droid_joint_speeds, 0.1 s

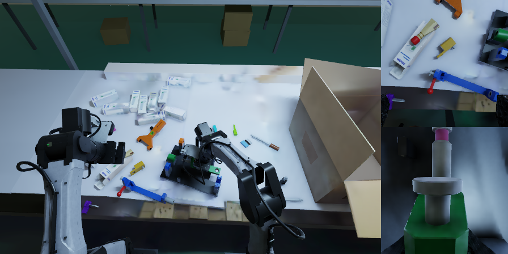R joints 25 113 86 -52 -10 -49, 365 -24 77, 11 24 -97, 97 -26 4, 30. L joints 13 76 98 -84 6 11, 271 279 310, 46 0 -89, 2 -100 1, 94. Camera -53 -8 872, 62 3 -78, 4 -100 -1

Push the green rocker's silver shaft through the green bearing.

[0.04, 0.14, 0.04, -0.02, -0.02, 0.07, 1.00, 0.00, 0.00, 0.00, 0.00, 0.00, 0.00, 0.00]
